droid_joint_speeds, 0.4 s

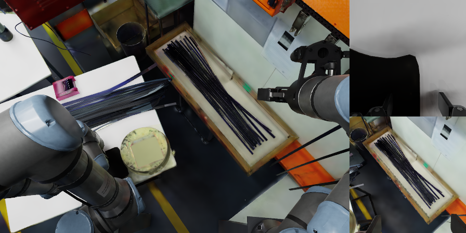R joints -41 -53 -111 -86 70 44, 369 -227 512, 47 3 -88, 3 -100 -2, 88. L joints -52 -106 -156 -8 90 -80, 296 372 15, 0 0 -100, 88 47 0, 63. Camera 77 -1 1072, 36 6 -93, 8 -100 -4

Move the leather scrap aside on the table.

[0.00, 0.00, 0.00, 0.00, 0.00, 0.00, 0.00, 0.00, 0.01, 0.00, 0.00, 0.00, 0.02, 0.73]
